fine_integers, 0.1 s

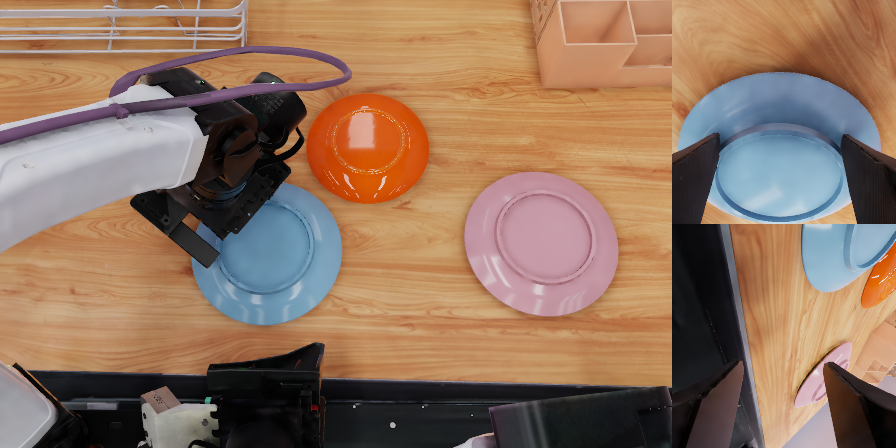R 61 50 54, 66 -2 -75, 75 0 66, 61. L 244 142 31, 20 26 -94, 79 -61 0, 84. Camera -8 14 698, 35 2 -94, 1 -100 -1
6080,5022,5439,18006,17896,6558,6060,24377,14200,3081,-26568,-13074,-4553,8440

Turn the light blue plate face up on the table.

6082,5020,5441,18003,17899,6556,5974,23099,10750,2691,-27987,-10516,-4377,8440
